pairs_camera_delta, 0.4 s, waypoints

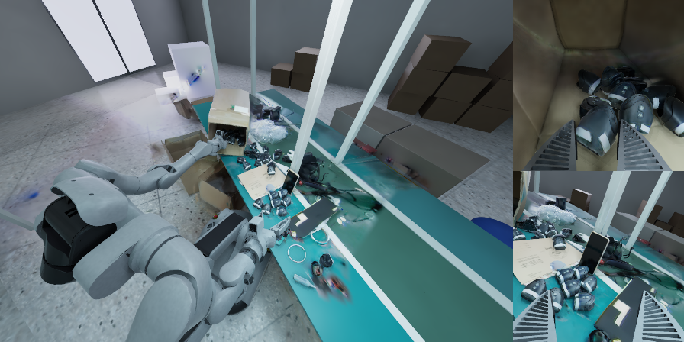R 84 204 748, 45 -31 84, 89 5 -46, 119. L -263 -239 1317, 0 -29 96, 98 17 5, 59. Camera 871, 1 -68 -73

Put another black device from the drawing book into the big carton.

L: position x=-1 y=-11 z=+6 rotation rx=+0.3 ry=+0.0 rz=-0.1 grip=-3
